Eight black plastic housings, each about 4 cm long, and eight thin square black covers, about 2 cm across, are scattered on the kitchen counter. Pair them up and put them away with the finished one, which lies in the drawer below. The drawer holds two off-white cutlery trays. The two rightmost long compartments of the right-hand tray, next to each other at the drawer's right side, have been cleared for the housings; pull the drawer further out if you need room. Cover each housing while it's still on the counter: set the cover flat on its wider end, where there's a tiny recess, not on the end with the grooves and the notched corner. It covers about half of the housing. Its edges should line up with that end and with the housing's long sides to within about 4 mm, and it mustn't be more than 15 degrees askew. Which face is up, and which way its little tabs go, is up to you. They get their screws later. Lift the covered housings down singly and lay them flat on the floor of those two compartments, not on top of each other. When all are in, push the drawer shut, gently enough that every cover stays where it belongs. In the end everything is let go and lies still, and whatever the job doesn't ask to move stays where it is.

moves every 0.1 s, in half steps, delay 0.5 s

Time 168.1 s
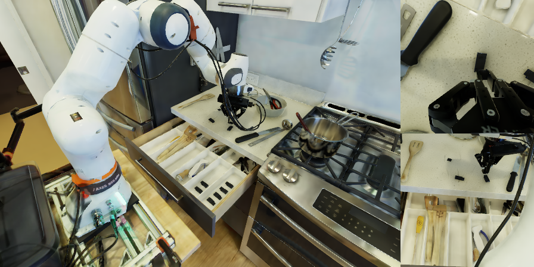C539 R539654466497600497410499543017e469522402

R518476527507504492490
R514482523506502494490
R511488515
R507496509
R504502504
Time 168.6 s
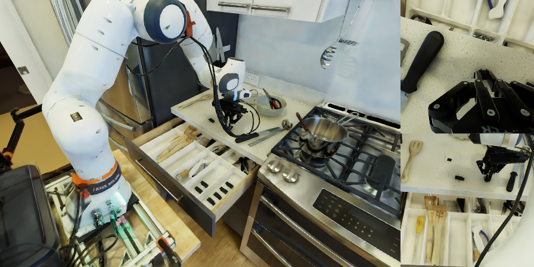C539 R535655460497600497414499551017e467519400

R502504502
R502504502
R502504502
R502504502
R502504502
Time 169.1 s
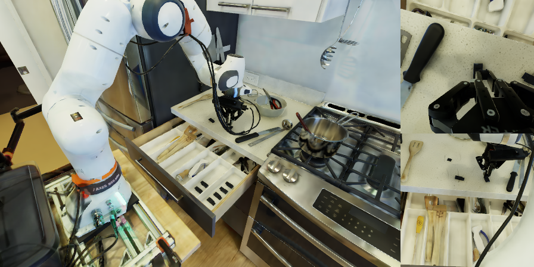C539 R537652463500600500415500552017e466518399

R502504502
R502504502
R502504502
R502504502
R502502502
R504502502
R504500502
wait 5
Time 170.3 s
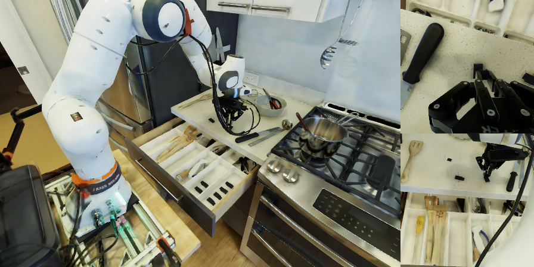C539 R537652463500600500415500552017e466518400

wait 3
R498508498
R500514494
R503518492
R503520490
R505520492
R502516494
R502512496
R502510498
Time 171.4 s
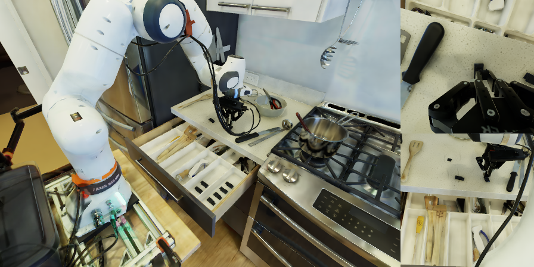C539 R537653463499600500415500552017e467518400

R502506500
hold
hold
hold
R502500500500498498519
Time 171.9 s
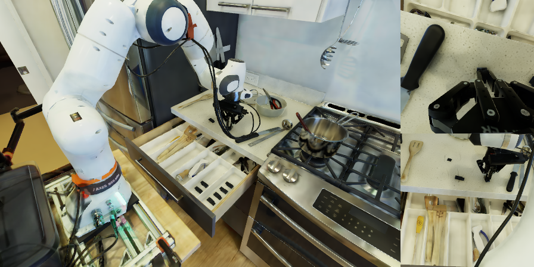C539 R538657462499600500415500553017e468520400

R502500498500498498519
R500500498500498498519
R500500498500498500512
hold
hold
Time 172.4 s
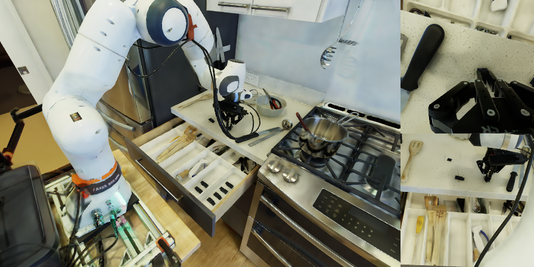C539 R538657462499600500415500553017e468520400

hold
hold
hold
hold
hold
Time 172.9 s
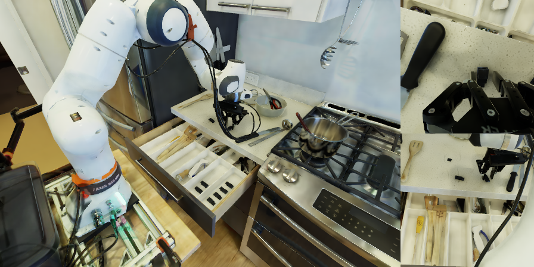C539 R538657462500600500414500552036e468520400

hold
R498506498
R498510498
R498512498
R498512500
R500508500
R502504502
R504502502
R504500502
R504500502
hold
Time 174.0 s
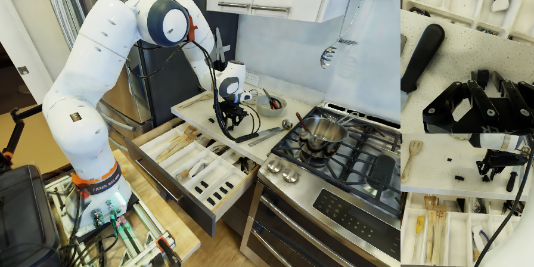C539 R538659462499600500414500552036e469521400

hold
hold
hold
hold
R500500500500500500463
R500500500500500500463
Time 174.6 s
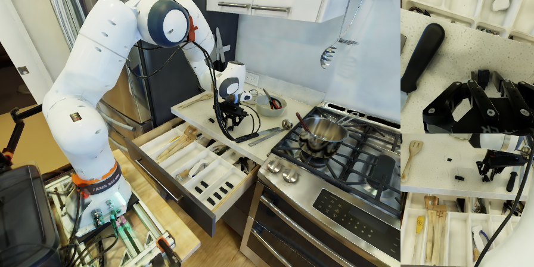C539 R538659462500600500414500552036e469521400

R500500500500500500466
R500500500500500500475
R500500500500500500482
R500500500500500500482
R500500500500500500482
hold
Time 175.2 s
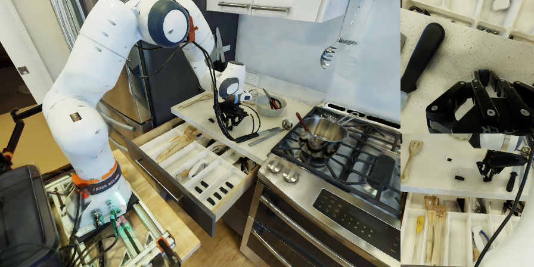C539 R538659462500600500414500552021e469521400

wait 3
R500484500
R500470500
R491442485500516500490
R482416471498532500490
R457422433498562500490
R431438397496586502490
R415464378496604504490
R409482375498612502490
R412498381498616500490
R416504388498616500490
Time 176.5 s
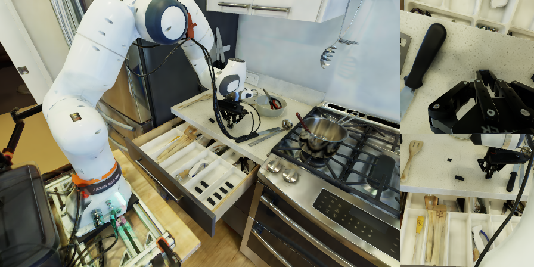C539 R539654462501600502419500558018e467518399

R419512394498618500490
R421514400500618500490
R421522400500618498490
R421528396500618498490
R421550394500610498490
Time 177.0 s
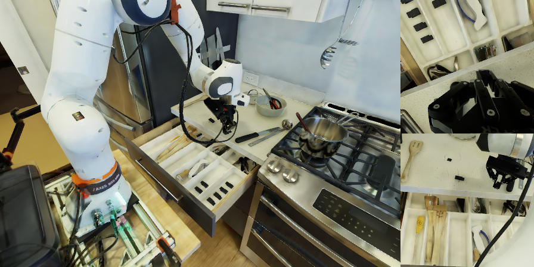C539 R529652442500600500468500595018e459508394

R422570392500604500490
R438608417500572500490
R458640443498544500490
R478648472498522500490
R493646489498510502490
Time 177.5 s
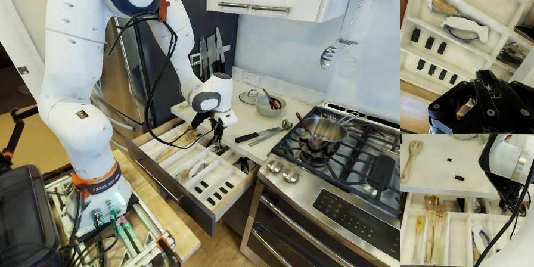C539 R518659424500600500539500592018e456505392

R504622502
R511596511
R515568513
R513550513
R511534511
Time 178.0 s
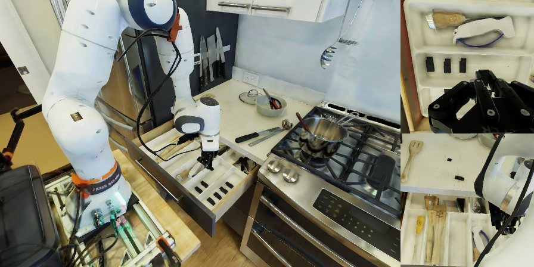C539 R508678410501600499569500572018e464513395

R507524509
R505518508
R506514506
R506508506
R504506506
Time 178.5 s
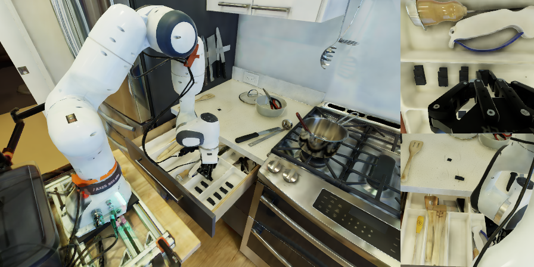C539 R508694410500600498570501571018e475526398

R504504506
R504504504
R504502504
R504502502
hold
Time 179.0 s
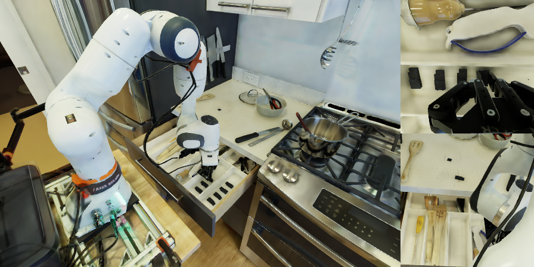C539 R508696410500600499570501571018e477529398

hold
hold
hold
hold
R498500502500500500520
R498500500500500500520
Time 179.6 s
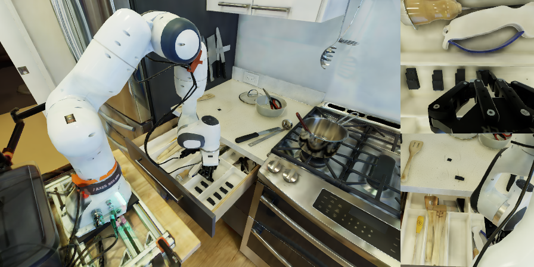C539 R509697411500600499571500571018e477530398

R498500500500500500520
R498500500500500500514
R498500500500500500505
hold
hold
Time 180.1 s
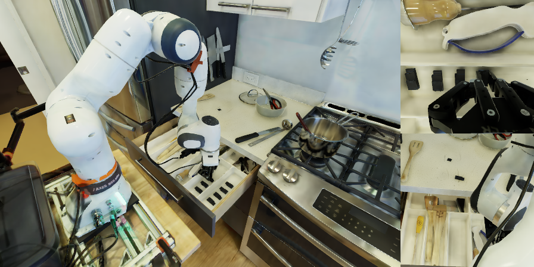C539 R509697411500600499571500571021e477530398

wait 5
R500482498
R500466498
R498420496
R496376496
R493328508
R488294525
R488298577500506504500
R487318619500512504500
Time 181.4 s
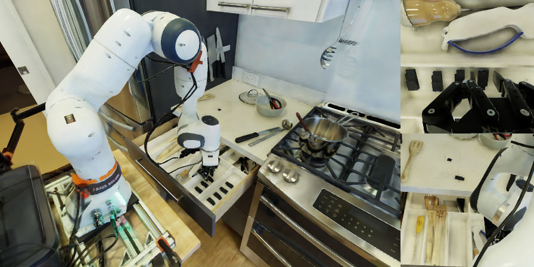C539 R509696411500600500571500571038e476528398

R491354654500516504500
R502386665498520504500
R522418674496522504500
R537438677494524502500
R547462682494526502500
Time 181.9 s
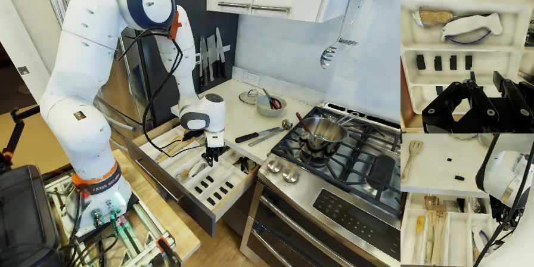C539 R514670417502600500571499571038e460511397

R551484684492526501500
R555502688490526499500
R556514695488524499500
R556518701488522499500
R553518706490520497500
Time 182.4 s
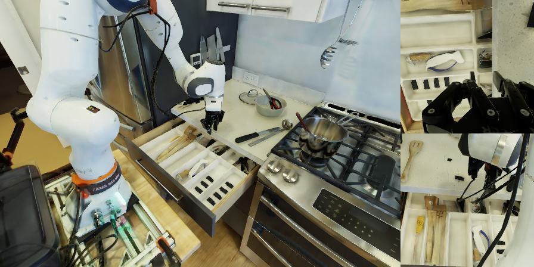C539 R514650450500600504578498563038e446505400

R549526688490518497500
R544534670490514497500
R535546627490510497500
R531552594492508497500
R524550558492506497500
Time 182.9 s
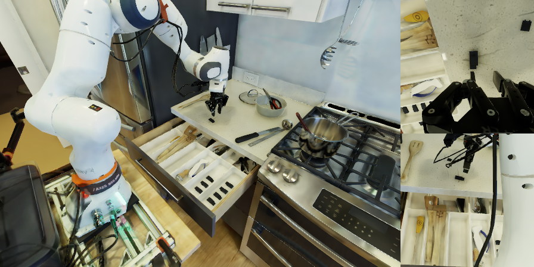C539 R522647484498600504586499552038e448519414

R518542535494504498500
R510528523494504498500
R503516516496504498500
R497506514
R495500512
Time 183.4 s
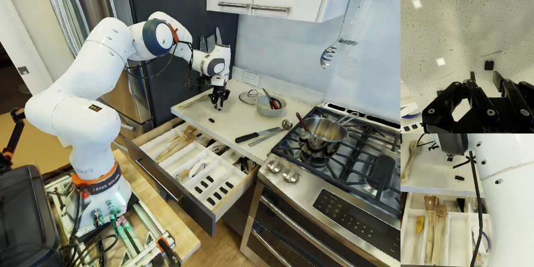C539 R527654509499600502589500546038e453541425

R493500510
R491500509494502500500
R491500507494502500500
R491500507494504500500
R494500506
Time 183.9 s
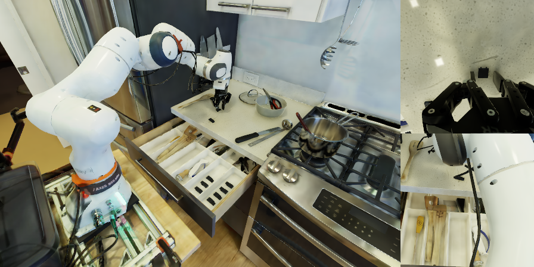C539 R530660512500600502589500546038e456549427

R496500504
hold
hold
hold
hold
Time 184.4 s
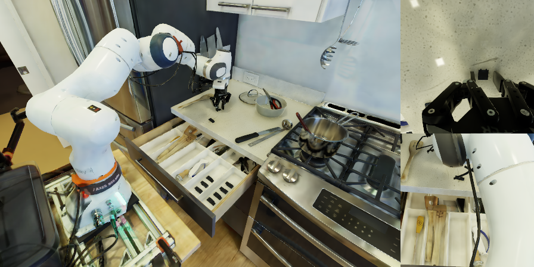C539 R529660512499600501589500545038e456550427

hold
R500500498500498500461
R500500498500498500461
R500500498500498500463
R500502496500498500473
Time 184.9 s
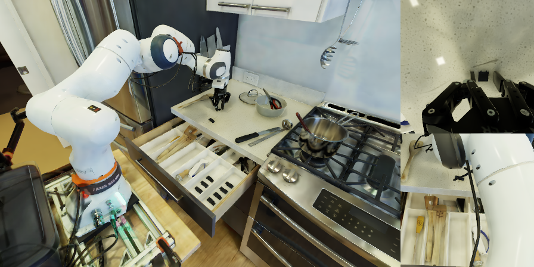C539 R529660513500600500590500544038e456551427

R500502496500498500482
R500502496500498500483
R500502496500498500483
R500502496500498500483
R500502496
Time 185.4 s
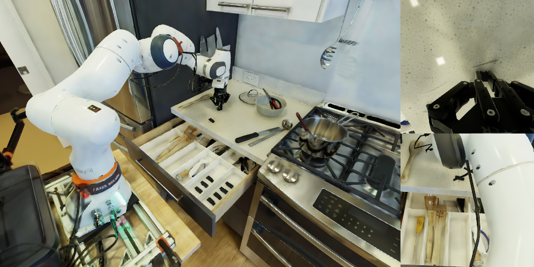C539 R529659513500600500590501544017e456551427

R500502496
R500502496
R500502496
R500486496
R500468496
R493438481500498500490
R486406467500494500490
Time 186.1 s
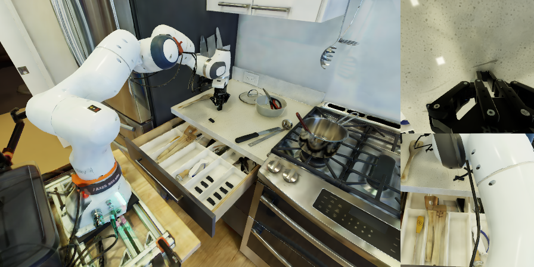C539 R529659513500600500589501545017e456551427

R463408425500488500490
R442420388502484500490
R424458360502482500490
R411492341500484502490
R414518353498488502490
R428526381498492502490
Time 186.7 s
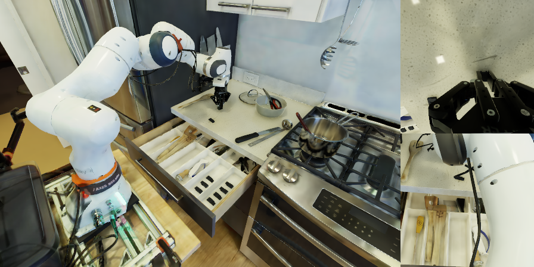C539 R529655511500600499588501547017e455546426

R453506432
R472486474
R486474499506500498490
R493470510506500498490
R497472512506500498490
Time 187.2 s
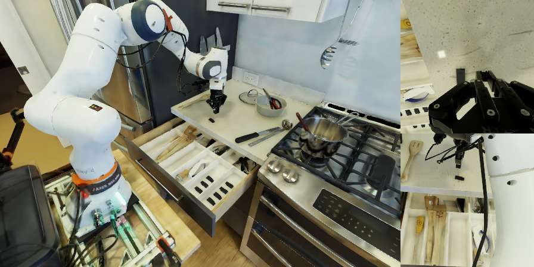C539 R521653490499600499583501556017e449526420

R497474512506500496490
R497478510
R496486506
R496494502
hold
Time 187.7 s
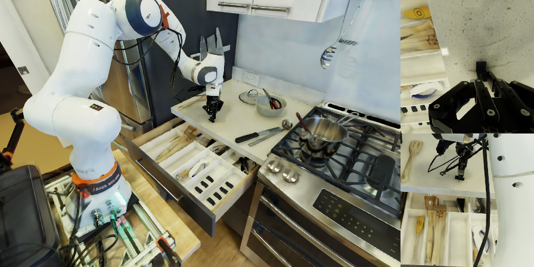C539 R517656483499600497582503557017e447522418

R502504500
R504504500
R504502502
R504502502
R504502502
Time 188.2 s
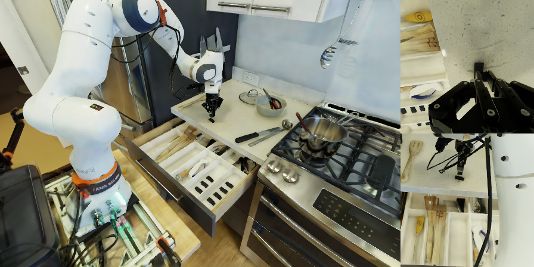C539 R516652484500600500582500558017e446519416

R504502502
R504502502
R504502502
R504502502
R500510504
R496516506
R493520508
R491524509
R489524509
R491522509
R493518508
R498516506
R500512506
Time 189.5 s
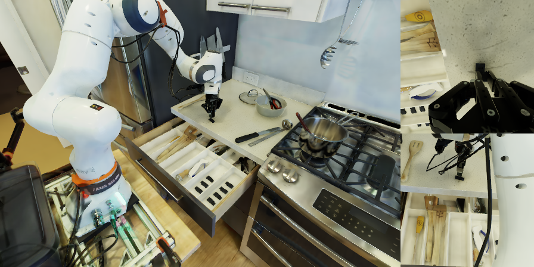C539 R515653484500600500582500558017e446520416

R500508506
R499506508
R499506508
R499506508
R499506508
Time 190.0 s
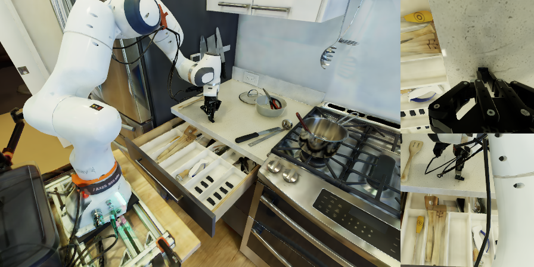C539 R514656485500600499581500558017e446521417

R500504506
R502502506
R502500504
hold
hold
hold
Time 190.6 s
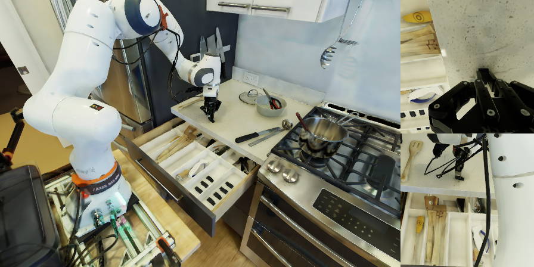C539 R514657485500600499582500558017e446521418

hold
R500500498500502502519
R500500498500502502519
R500500498500500502519
R500500496498500502512
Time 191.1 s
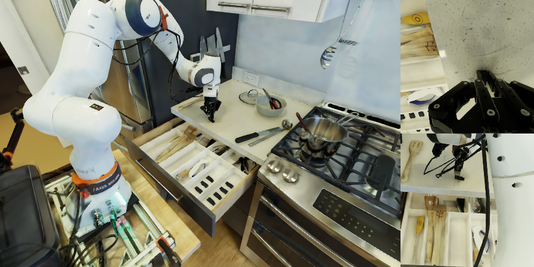C539 R514657486500600500582500557017e446522418

hold
hold
hold
hold
hold
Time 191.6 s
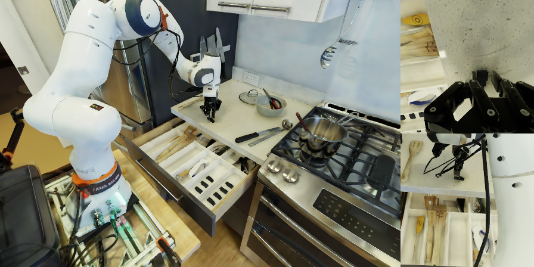C539 R514657486500600500582500557034e446522418

hold
hold
hold
R500504500
R500510500
R500512500
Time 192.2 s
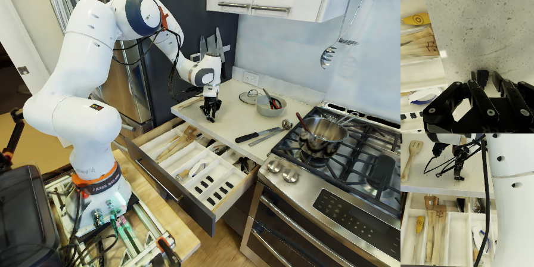C539 R514657486499600500582501557036e446522418

R500512502
R500508502
R500504504
R500502504
R500500504
hold
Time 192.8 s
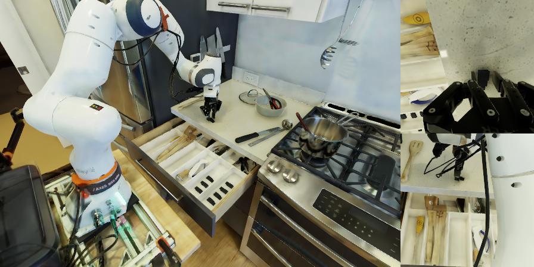C539 R514658485499600499582501557036e447523419

hold
R500500502502500498464
R500500502502500498464
R500500502502500498466
R500500502502500498475
R500500502502500498482
R500500502502500498482
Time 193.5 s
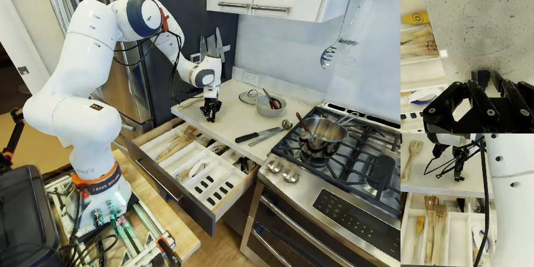C539 R514659485499600499582502557035e447523419

R498502500502500500482
R498502496
R498502494
R498502494
R498502494
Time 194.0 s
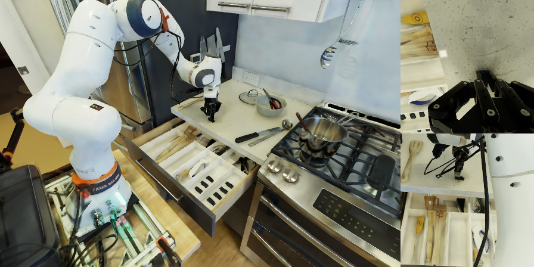C539 R514659486500600499582501557018e447523419

R498486494
R498472494
R500444478
R499418462500498500490
R498420416498494500490
R495432373498488502490
R490458331496484502490
R490478307498482502490
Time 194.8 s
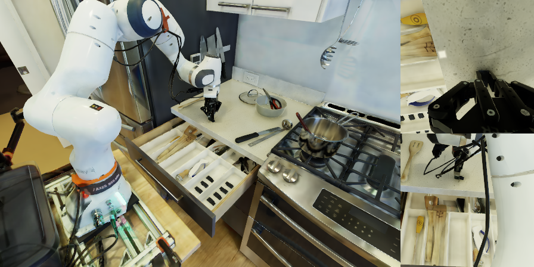C539 R514658486500600500582500557018e447522418

R491500297498480500490
R489512297500478500490
R488530307500478500490
R487542317500480500490
R487568343502482500490
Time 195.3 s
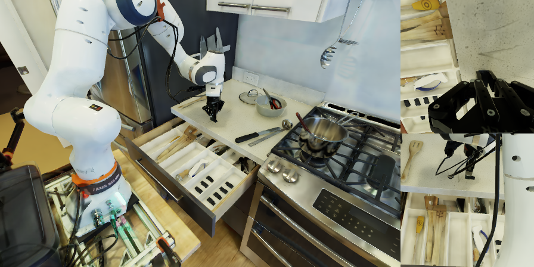C539 R517650470500600500581500559018e446513410

R490590365504486500490
R494622411504490500490
R500650448502492500490
R505652482500494500490
R510646503
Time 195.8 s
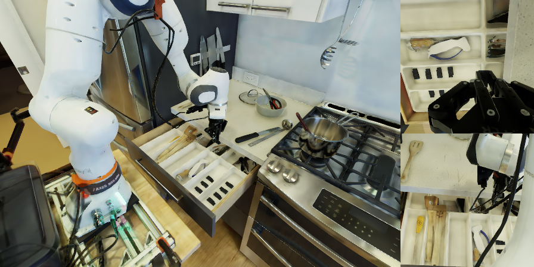C539 R517659430500600498574501567018e452507399

R517618515
R523592520
R525566518
R525548514
R523534512
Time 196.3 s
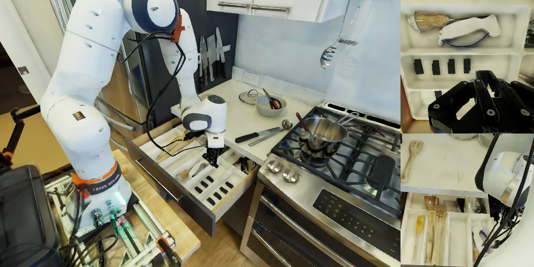C539 R514679416499600500572501569018e464515398

R521528510
R519522509
R518518507
R516514507
R516512507
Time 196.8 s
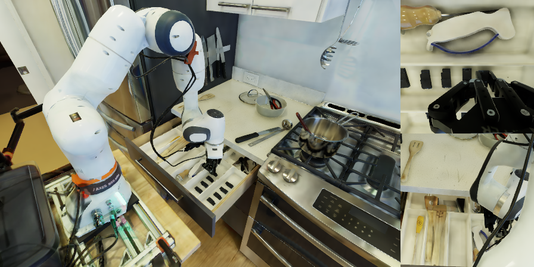C539 R514693417499600499572501570018e473528402

R514510507
R516508507
R512508505
R508506503
R504504500
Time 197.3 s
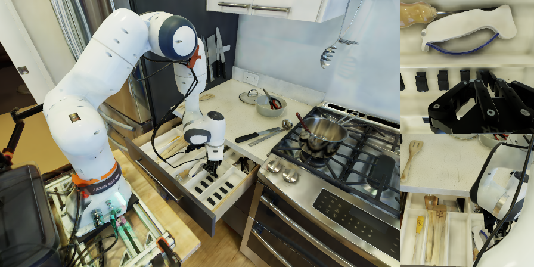C539 R514696417499600499572501570018e474530402

hold
hold
hold
R498498500500500502520
R498498500500500502520
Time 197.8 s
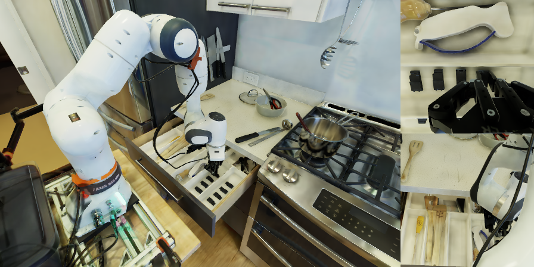C539 R516697418500600500571500570018e475531402

R498498500500500502520
R498498500500500502513
R496498498500500502505
R498498498
hold
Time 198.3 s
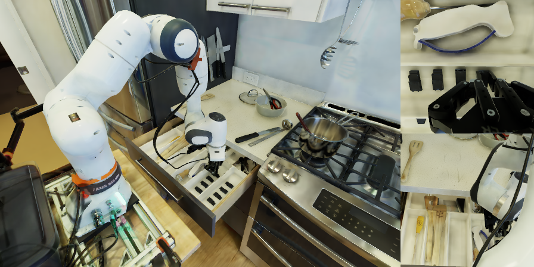C539 R516697418500600500571500570021e475532402

hold
hold
hold
hold
hold
